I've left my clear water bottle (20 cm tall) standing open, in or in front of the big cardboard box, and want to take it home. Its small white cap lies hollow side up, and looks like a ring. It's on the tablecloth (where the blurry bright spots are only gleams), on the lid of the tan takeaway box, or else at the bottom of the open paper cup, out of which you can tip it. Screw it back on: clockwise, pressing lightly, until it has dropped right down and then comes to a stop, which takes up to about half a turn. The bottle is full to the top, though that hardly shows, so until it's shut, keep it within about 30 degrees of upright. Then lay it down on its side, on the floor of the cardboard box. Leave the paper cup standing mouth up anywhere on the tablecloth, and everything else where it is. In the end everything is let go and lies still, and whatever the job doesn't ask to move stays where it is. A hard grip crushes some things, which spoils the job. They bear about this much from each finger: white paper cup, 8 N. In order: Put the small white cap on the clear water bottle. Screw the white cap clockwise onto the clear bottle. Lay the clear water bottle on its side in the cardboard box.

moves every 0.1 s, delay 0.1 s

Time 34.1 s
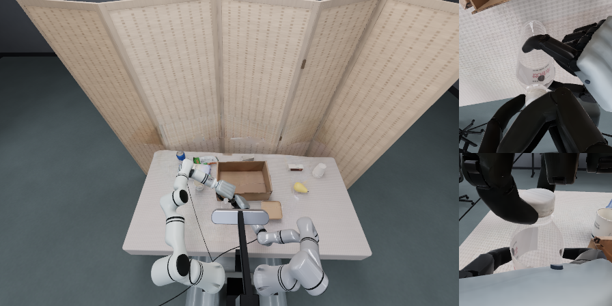C552 R493776366405531493493500600055e587725312 L492760367488591461596500472026e442688337

hold
L500499499500500500519
L500499499500500500519
L500500500500500500509
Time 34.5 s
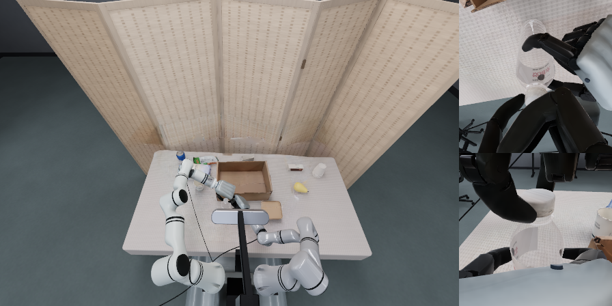C552 R493776366405531493493500600055e587725312 L492759366489591461596499471031e441688337

L500503504
L500503502
L500502501
hold
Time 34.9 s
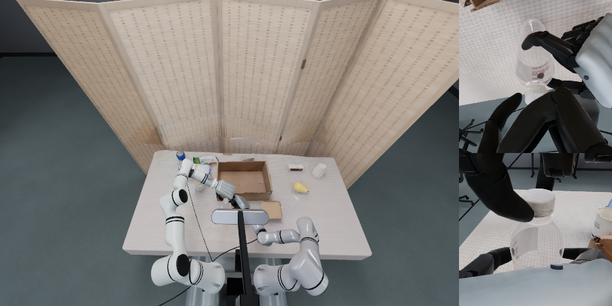C552 R493776366405531493493500600055e587725312 L492759367489591461596499472034e441687337

hold
L500501500500491501500
L500501500500483500500
L498497501500479500500
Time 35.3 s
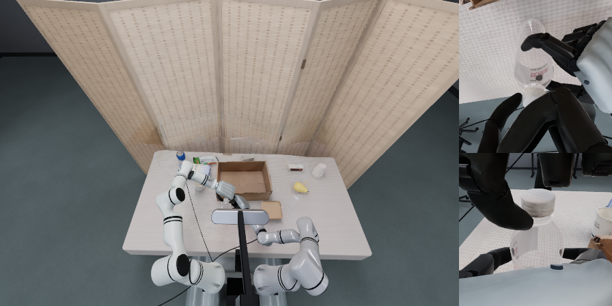C552 R493776366405531493493500600055e587725312 L492760366491591460598500479034e438682336

L498498502500479500500
L499498501500479500500
L499499500499478500500
L498498501499479500500
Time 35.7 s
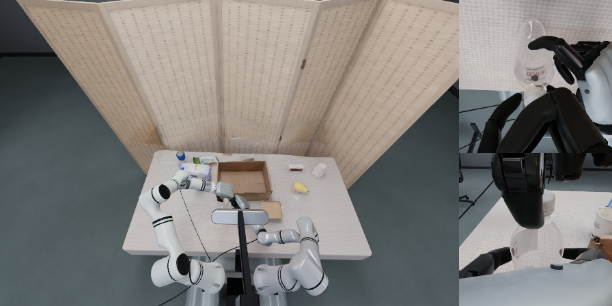C552 R493776366405531493493500600055e587725312 L492760367503592460600500508034e427668331

L498499501499479500500
L499499500499479500500
L499499499499479500500
L499499500499487500477
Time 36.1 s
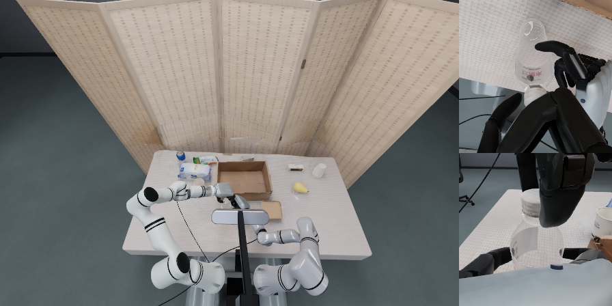C552 R493776367405531493493500600055e587725312 L492759367514592463593500536034e419664325

L499500498498494499477
L499499501500499500491
L499499501499499500493e502497501
L499499501500500500493
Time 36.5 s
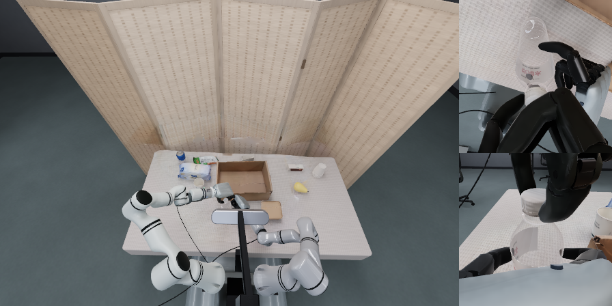C552 R493776367405531493493500600055e587725312 L492760367517591463590500543026e415666323

L499499501500500499493
hold
hold
hold
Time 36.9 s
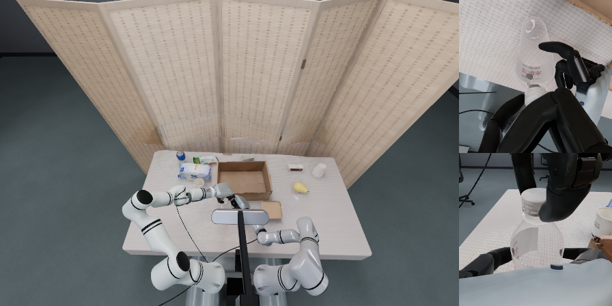C552 R493776366405531493493500600055e587725312 L492759367518591463590500543026e416665323

hold
L500499501500508500490
L500499501500516500490
L501500500502522501490
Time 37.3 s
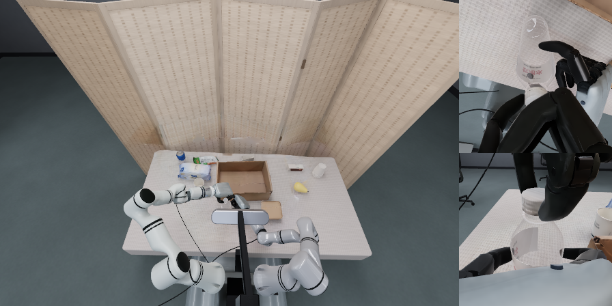C552 R493776367405531493493500600055e587725312 L492759367517590461591500541026e417664324

L500501500502522501490
L500500500501522500490
L501500499501521500490
L501500499501521500490
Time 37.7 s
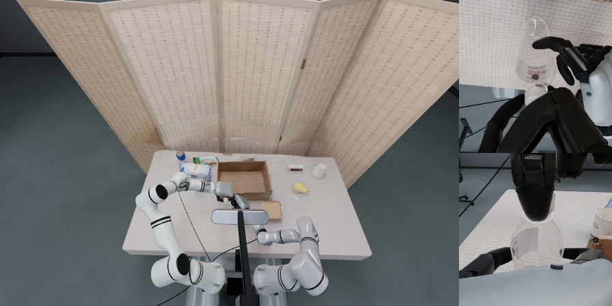C552 R493776367405531494494500600055e587725312 L492759367503591459600500508026e428668331

R499501499 L501501498500521500490
R499501498 L501501498500522500490
R498501498 L500501497500522500490
R498501497 L500501497500513500490
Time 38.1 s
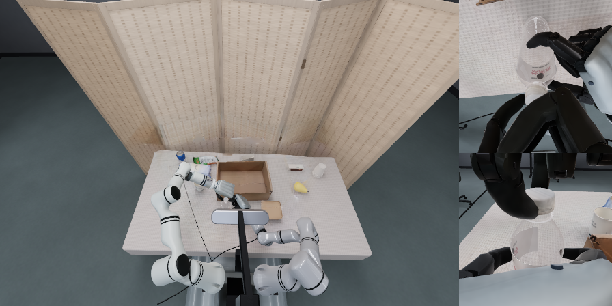C552 R494776367405531495494500600055e587725312 L492759367492591460598500480027e437679336

R498501497 L501501498501505500490
R498500498
R498499498
R498499498
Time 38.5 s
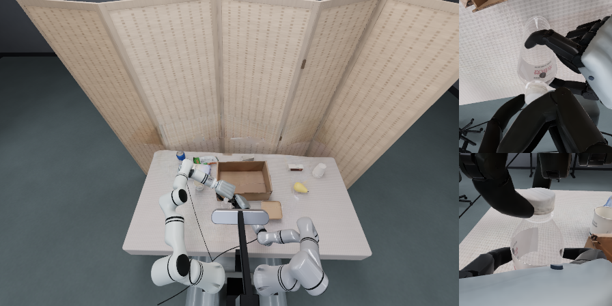C552 R494776367405531494494500600055e587725312 L491759367488591461596500472026e441687337

R498500499
R498500499
R498499499
R499499499
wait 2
R499500499500500500490 L501500500499500500539
L501500500499500500539
L500501500500500500523
L498502499500499501506
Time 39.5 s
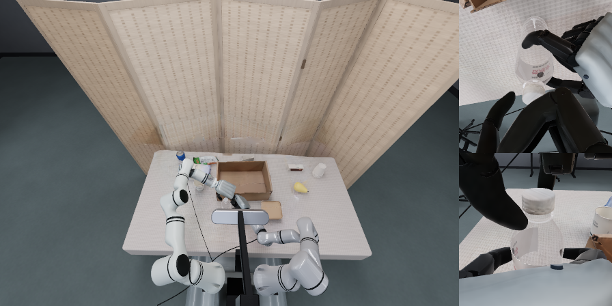C552 R493776367405531494494500600055e587725312 L492759367489591461596500471051e442688337

L497501501
L498501501
hold
hold
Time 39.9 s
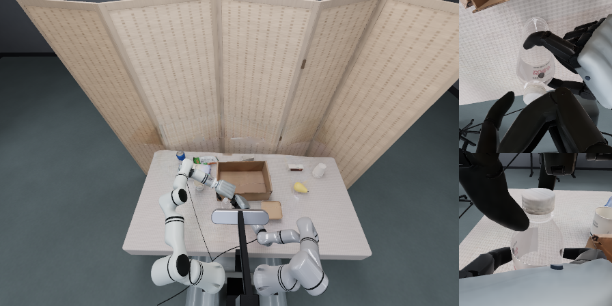C552 R493776367405531494494500600055e587725312 L492759367489591461596500472053e441686337

hold
R500500500500500500540 L500491504499498499528
R500500500500500500540 L501482508498495498528
R500499501500500500521 L501483507497490496514
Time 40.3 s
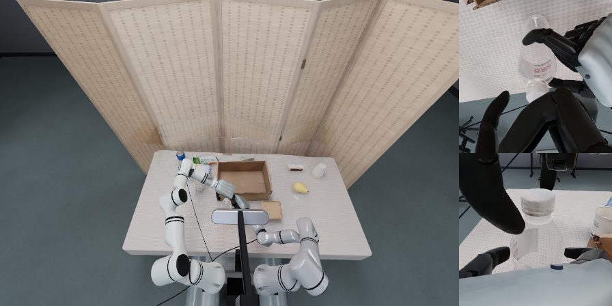C552 R493776366405531494494501600073e587725312 L492757367490591459597500474071e440686337

R502499502501500500506 L499488504495487495505
R501499502 L497493502494484494500
R501499502 L498495500493482494500
R515495502 L497495499493482494500
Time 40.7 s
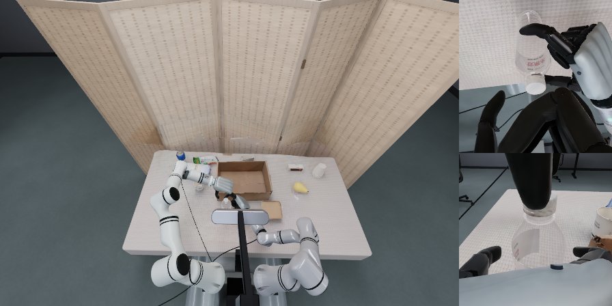C552 R493776366405531494493500600084e588725312 L492753369504587452599491493077e433680335

R530490503 L497495500494483494500
R526493503e519485502 L498497500496489496500
R522492500500500499514e517484502 L498497500496489496500
R527488499500500498514 L499496500495487495500
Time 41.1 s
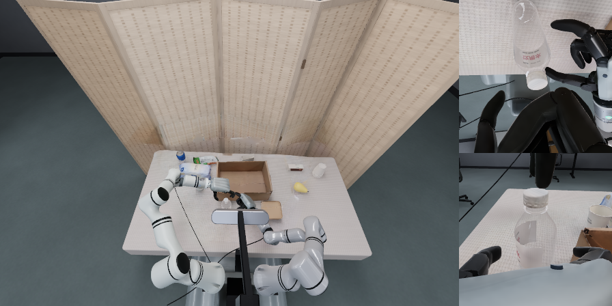C552 R502773367405531494494500600087e594720312 L491752368521583447598485514077e425675331

R527490502500501498508 L498497500495488496500
R526490500500500498500 L498497500496489497500
R529487498500499497500 L498497500495488496500
R532486500500500497500 L498497500495488496500
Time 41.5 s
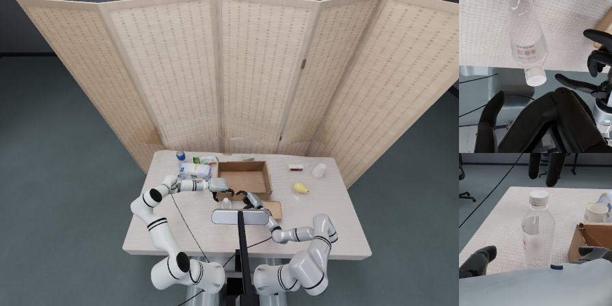C552 R513768367406534494494500600095e603711311 L490751368534577447593481532077e419673328

R531486498500500497500 L498497500496488496500
R532486497500500496500 L498496500495488496500
R532485498500500496500 L498497500495488496500
R532485498500500496500 L498497500495488496500
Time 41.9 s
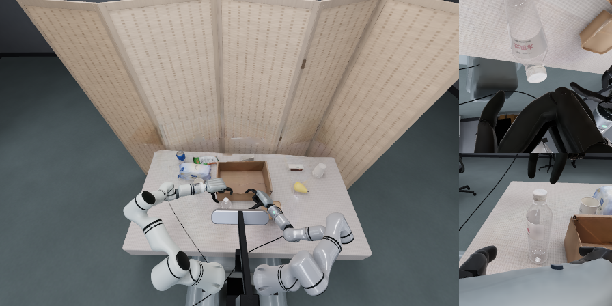C552 R525763367408538494494500600095e611701308 L489751368545572448586479546077e415672324

R532486498501500496500 L498497499494487495500
R532486498501500496500 L498497499495487496500
R518493498500500497500 L498497499494485495500
R505498499 L497496499493483494500
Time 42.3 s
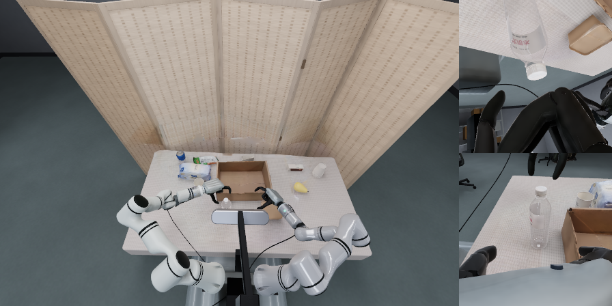C552 R538756367410543495494500600095e618689303 L489750368558566452576478562077e410671320

L496496498492482493500
L497496497491482493500
L498498497491482493500e490503489
L498498497491482493500e493504493
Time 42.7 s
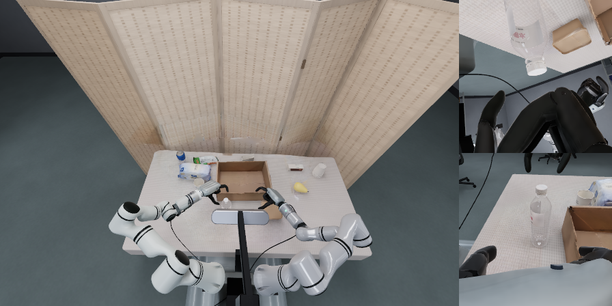C552 R539756366411544495494500600095e618687302 L487749367575556465554479582077e403674314

L497506498491482492500
L496513498491482491500
L494524497491484491500
L493532497492486492500
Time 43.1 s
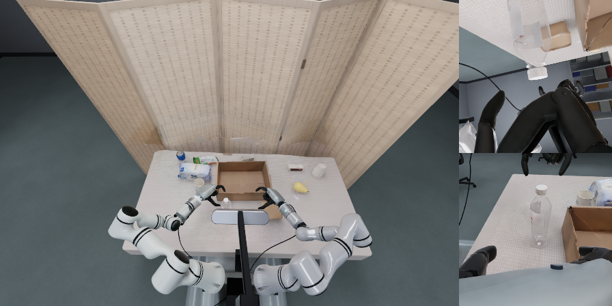C552 R539756366411545495494500600095e618687302 L485752367587544480530485594077e400680312

L494529497494490494500
L494529498495491494500
L493532500495490494500
L493533498494490494500
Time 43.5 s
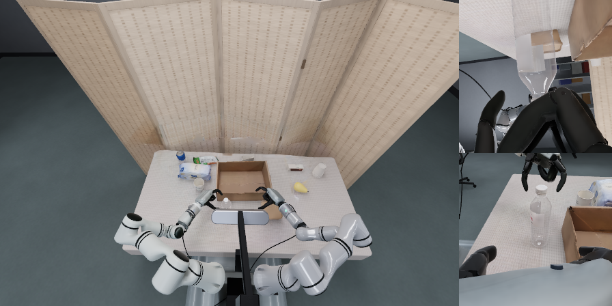C552 R539756366411544495494500600095e618687302 L482765367593535491513490599078e400694310

L496520498496493496500
L497517499497495497500
L497517500498495497500
L497517498498495497500
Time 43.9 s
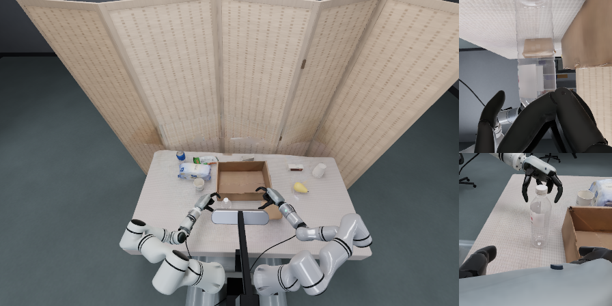C552 R539756366411544495494500600095e618687302 L480774367596529499503495600078e401703307

L498513498498496497500
L498510499498497498500
L498508499498498499500
L499507499498498498500
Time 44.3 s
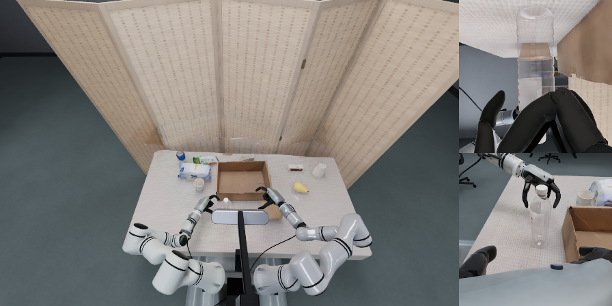C552 R539756366411544495494500600095e618687302 L479779367596526503498498600078e401709306

L499508499498497498500
L499508499
L499507499499498499500
L499504499
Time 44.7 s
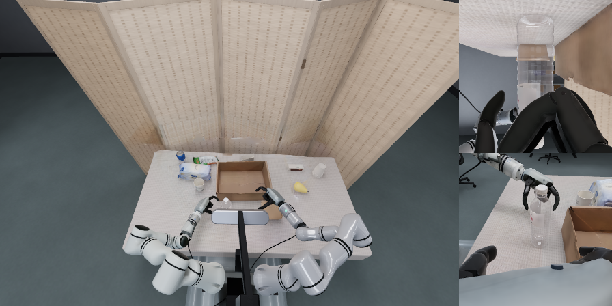C552 R539756366411544495494500600095e618687302 L478782367597525506494499600078e402711305

L501502499
hold
hold
hold
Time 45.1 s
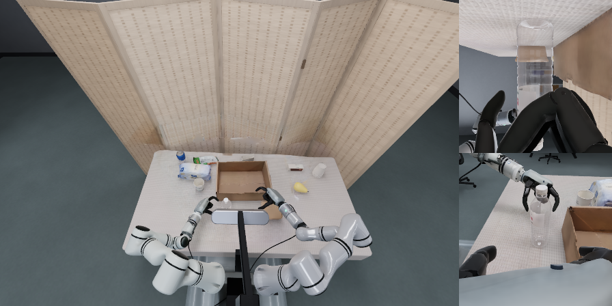C552 R539756366411544495494500600095e618687302 L478783367597524506493500600078e403713305

hold
L510501500
L520504500
L524504500500500499489
L522504501500500499489
L519504502
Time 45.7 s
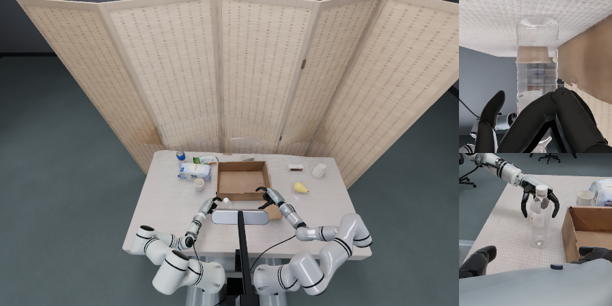C552 R539756366411544495494500600095e618687302 L485784366597524506494500600076e406716306

L518503502
L510502502500500500460
L503500502500500500460
L500500501500499500460
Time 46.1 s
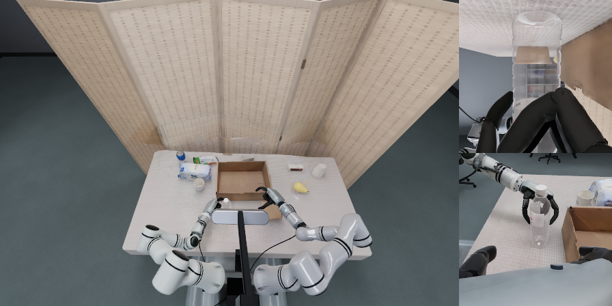C552 R539756366411544495494500600095e618687302 L491785367597524506494500600055e410720307

L499500501500499500460
L499500501500500500460
hold
hold
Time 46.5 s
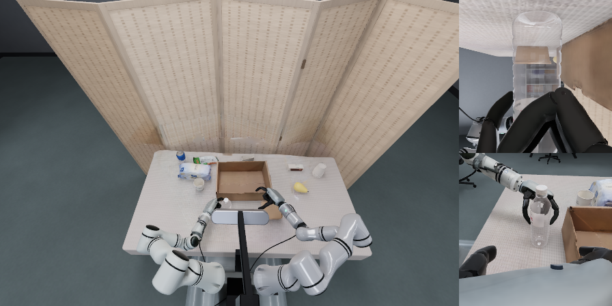C552 R539756366411544495494500600095e618687302 L491785367597523506494500600055e410720307

L499491500
L500482500
L501468502
L501459503
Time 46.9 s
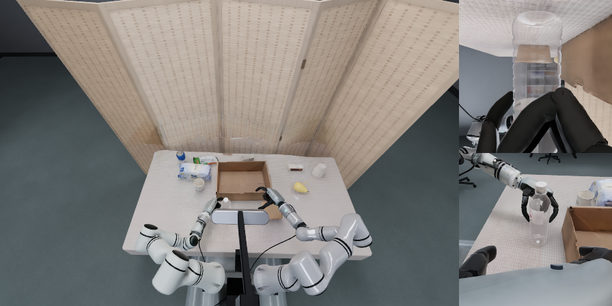C552 R539756366411544495494500600095e618687302 L491783366597525506494501600055e409718308

L500454503
L501453502
L502470502
L501487502
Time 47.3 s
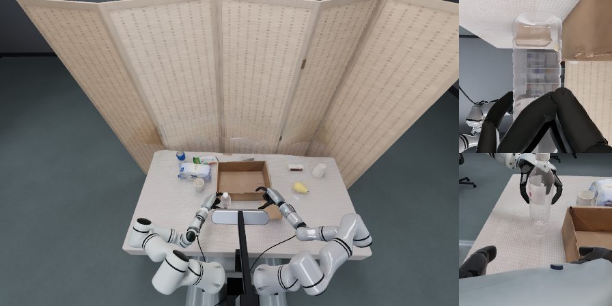C552 R539756366411544495494500600095e618687302 L491766367597524506494501600055e404707311

L500497501
L501497501
L502497500
L502497500
L501497501
L501498501
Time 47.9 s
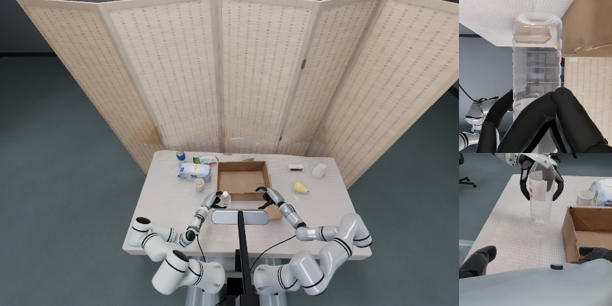C552 R539756366411544495494500600096e618687302 L491765367597524506494501600055e404706311

L501498500
hold
hold
hold
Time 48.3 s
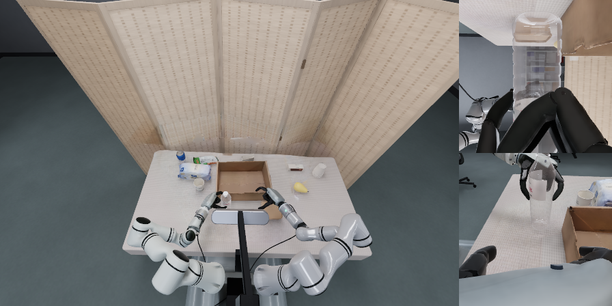C552 R539756366411544495494500600096e618687302 L491764367597524506494500600055e405705312

hold
L502494508501504508490
L504488515503508515490
L506482520504509516490
L506484518502509517490
L505484518502509517490
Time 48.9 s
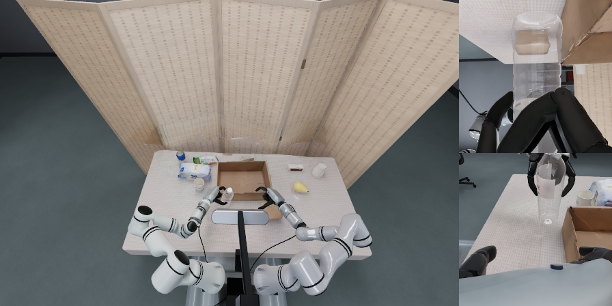C552 R539756366411544495494500600096e618687302 L493760373590543497505496600055e409693320

L506483519503509516490
L505486520503509517490
L504487520504509517490
L504492521504508517490
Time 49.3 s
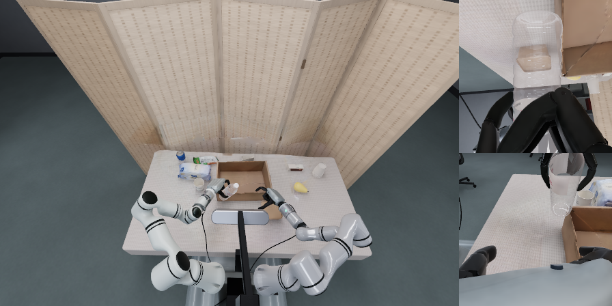C552 R539756366411544495494500600096e618687302 L495754380576564488520495598055e418675327

L504497523505507517490
L505505526507507516490
L505511528508507516490
L505517528508507516490
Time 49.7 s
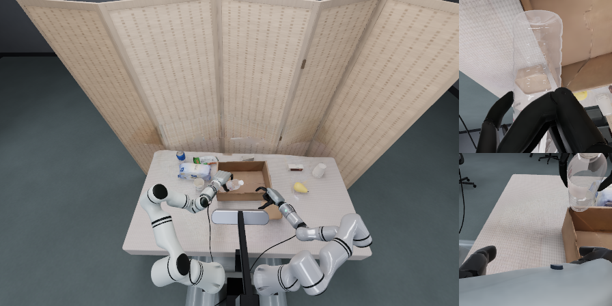C552 R539756366411544495494500600096e618687302 L498754390557581487533492594055e429667331

L507518528508507516490
L506519528508507516490
L506518528508507515490
L505518529509507516490
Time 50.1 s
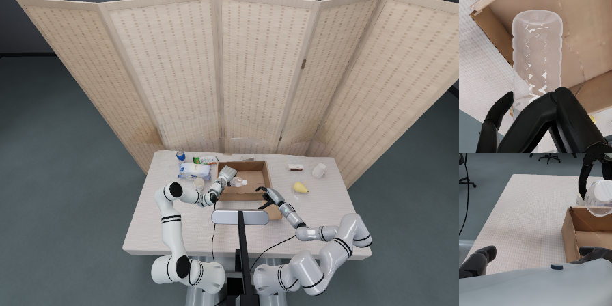C552 R539756366411544495494500600096e618687302 L501761401535593492545490589055e442671335

L506518530510507516490
L507519527509507516490
L505520525509507516490
L504524520508507516490
